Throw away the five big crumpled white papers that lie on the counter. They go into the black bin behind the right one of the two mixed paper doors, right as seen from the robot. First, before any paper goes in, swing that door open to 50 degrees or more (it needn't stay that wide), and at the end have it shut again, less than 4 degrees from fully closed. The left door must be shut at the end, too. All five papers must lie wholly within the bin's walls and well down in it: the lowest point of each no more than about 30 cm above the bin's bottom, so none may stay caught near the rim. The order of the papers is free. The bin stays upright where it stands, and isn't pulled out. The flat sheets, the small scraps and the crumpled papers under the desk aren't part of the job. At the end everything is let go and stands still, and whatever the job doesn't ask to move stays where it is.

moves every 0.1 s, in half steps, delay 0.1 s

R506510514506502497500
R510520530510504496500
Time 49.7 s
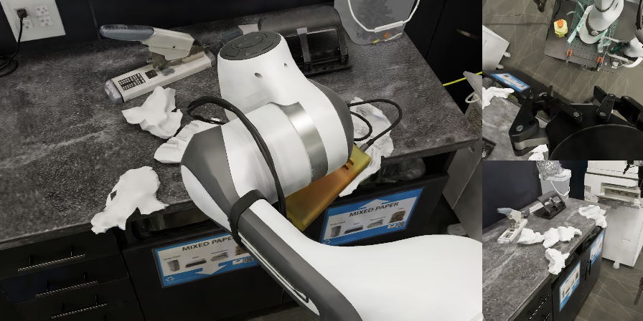C552 R517682353518598488431504428088e558616255

R523548556521508493500
R536572577528514488500
R550606589535518487500
R558628593538520487500
R562646586538520490500
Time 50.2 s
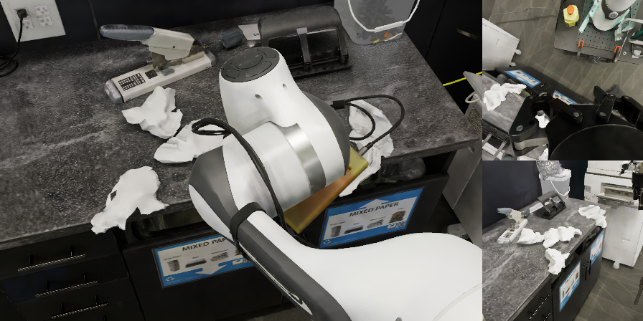C552 R521692366522598501427517434088e556615256

R562654577538520493500
R562658566537520497500
R559660557534520500500
R557660550531518505500
R556658549528518508500
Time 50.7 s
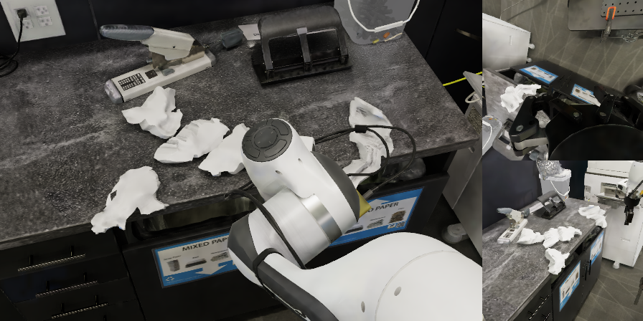C552 R532723382526594523420535451088e550613265

R556652546524518512500
R553648543520516514500
R547630540516514515500
R539616538513512515500
R533596538512510517500
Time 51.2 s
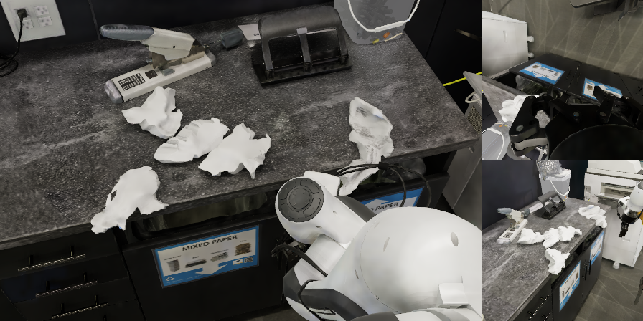C552 R542748389522592534414534463088e545612285

R530582541510510515500
R529572542509508517500
R529566542507508515500
R527560541507506515500
R527556541506506514500
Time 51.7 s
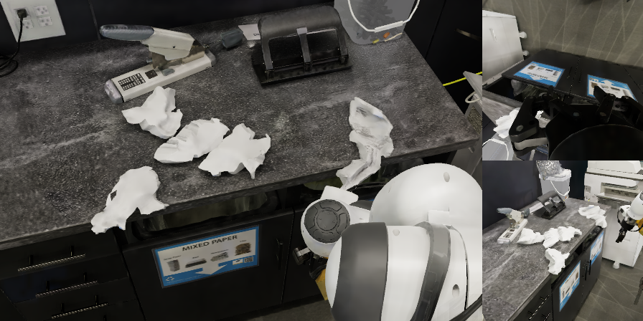C552 R547760394516591538410529469088e546616304

R526554542504506516500
R526550542504506518500
R527550546504506521500
R529552551505506524500
R530548558503504528500
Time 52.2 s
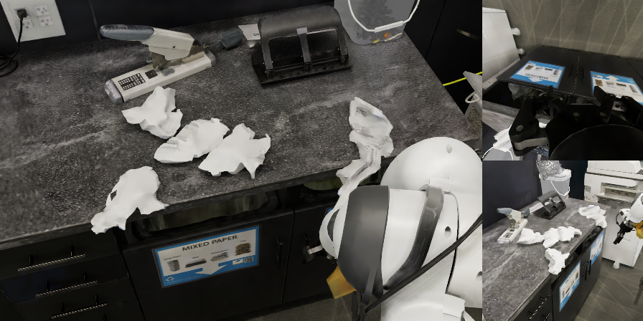C552 R552768400510591541407522472088e552623318

R530546560503504531500
R529538562502504533500
R526532562500504531500
R513522547500502523500
R502512530500500514500
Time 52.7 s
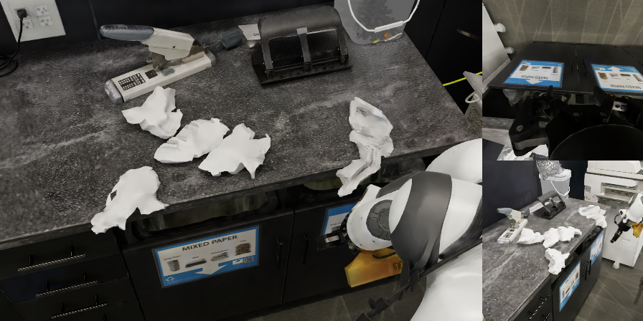C552 R560776410496590543403507476088e569633326

R492504517500496508500
R490498507501496504500
R493494504
R497494500
R501496499
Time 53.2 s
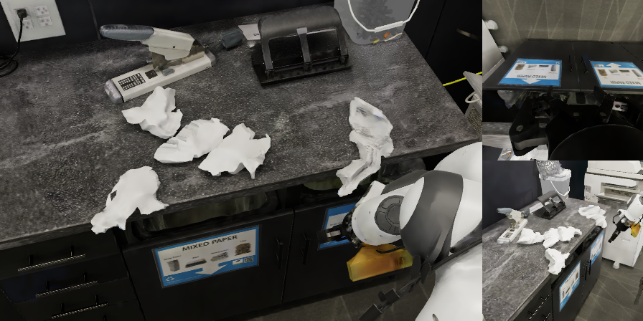C552 R559777413493590543403504475088e572637328

R501498496
hold
hold
hold
hold
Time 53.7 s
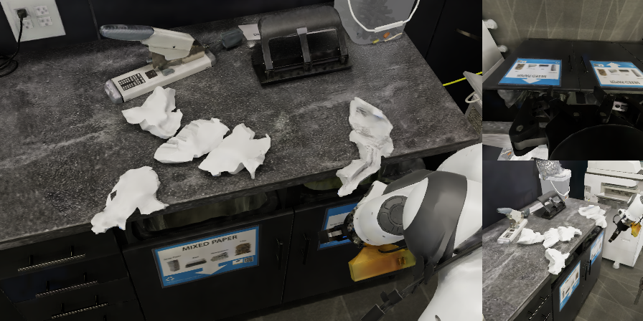C552 R559776413492590543403504475088e573637328

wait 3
R501520499499500504491
R503540500497500509491
R503582500496500513484
R506616503495498514491
R501654507495496514484
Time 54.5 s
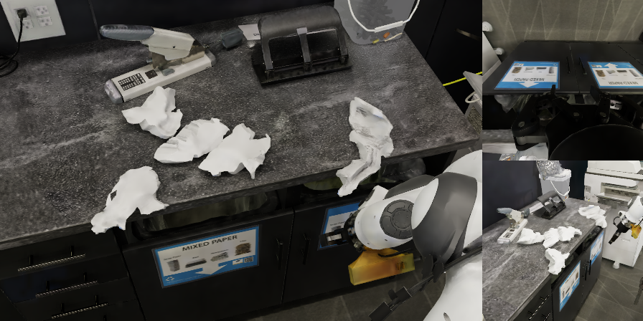C552 R559781411489590542403499476074e577642329

R497682511496496513491
R486680526497496509484
R476670541499496504491
R464644571501494501486
R456622597503494497493
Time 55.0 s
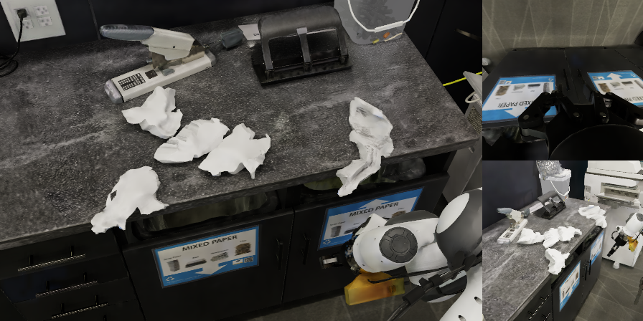C552 R558809411482591538403491476051e589665337

R450606622504494493495
R446598635503494489500
R449588626504492487500
R457580615505490486500
R471568587507490487500
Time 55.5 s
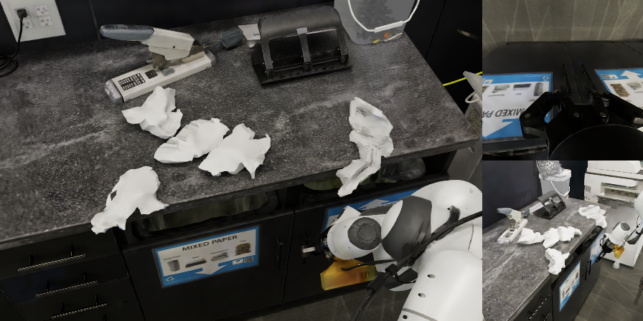C552 R549826430485591539403494476044e577684350

R488562561506492489500
R502546535504492493500
R510532518501494496500
R510520510500494497500
R509512506500494497500
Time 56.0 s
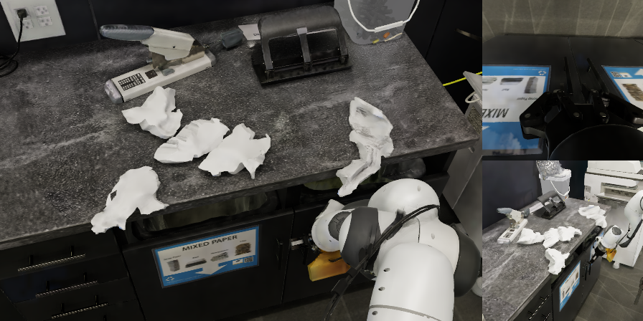C552 R545834439488591541403498474044e565694355

R503510506501494496500
R499510504501494496500
R499510501
R499508501
R501506501
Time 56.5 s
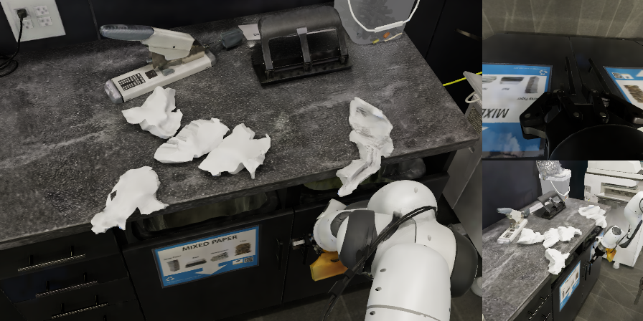C552 R545835440487590541404499472044e565696355

R503502500499500499492
R503500500500500500492
R500498500500500500494e500498500
hold
hold
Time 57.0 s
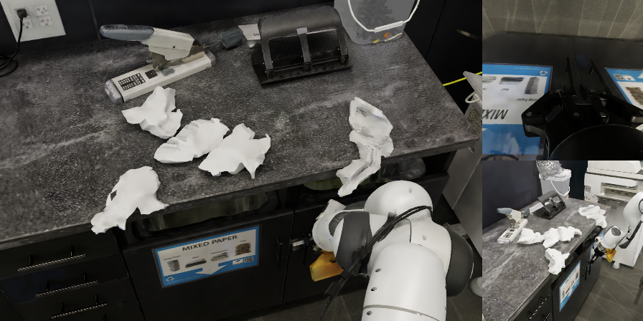C552 R546835440488591541404500472036e564696355

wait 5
R503498497500500500494
R503500497500500500494
R503500497
R501500496
hold
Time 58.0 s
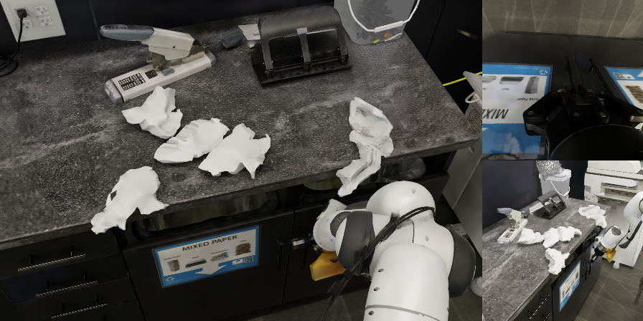C552 R546835440488590541404499472030e564696355

hold
hold
hold
hold
hold
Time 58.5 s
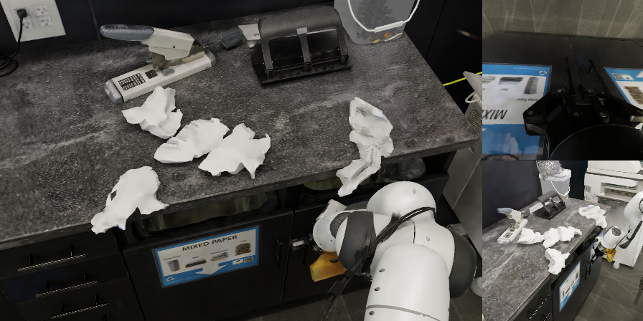C552 R545835440487590541404499472030e565696355

R503500500500500500470
R503498500500500500470
R501498501500500500473
R501498501500500500483
R499498501500500500488
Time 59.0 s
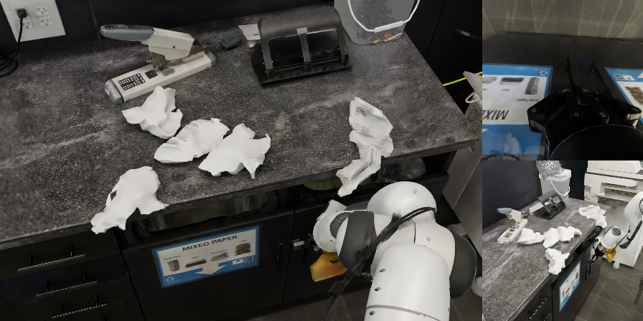C552 R546835440488591541404500472013e565696355

R499498501500500500488
R499498501500500500488
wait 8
R503498486499492499490
R508498472496484499490
R521498442494468497490
R532498416491454497490
R548498388490442496490
R562498368489436494490
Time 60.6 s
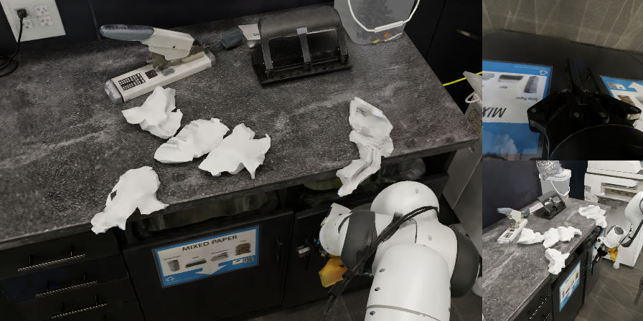C552 R549835431483592535410500455013e568695354

R575498358489436494490
R583498358490440493490
R590498365491446492490
R596498370494452492490e559472471
R602498379494458492490
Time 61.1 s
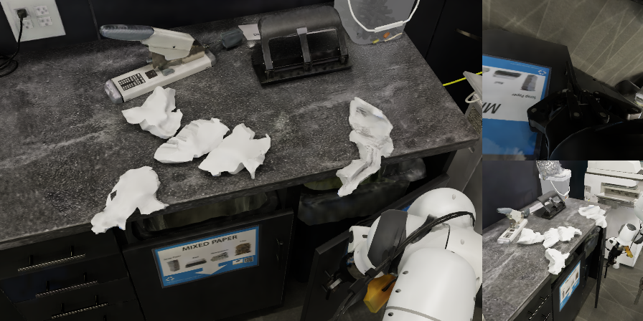C552 R562835409477595522430499429013e577692351

R606498383496466493490
R611498393497474494490
R615498400497482494490
R622498404499490496490
R628498409499496496490
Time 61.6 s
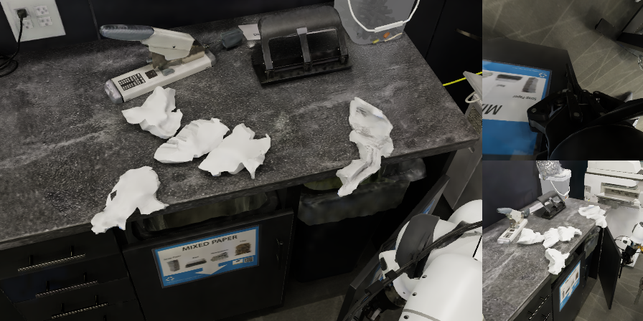C552 R583835390478596514445500416013e587689345

R633498418499502499490
R635498425499508499490
R622498441501512501490
R608498452501514504490
R579500468501512507490
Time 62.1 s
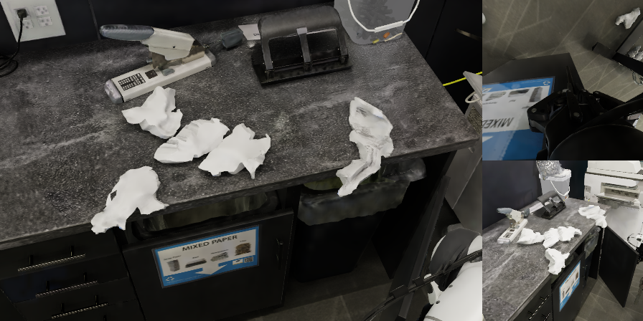C552 R608835375483598514442501419013e597689337

R558500478502510510490
R528500488502506510490
R507500496502504510490
R496500499502504510490
R493500499502504510490
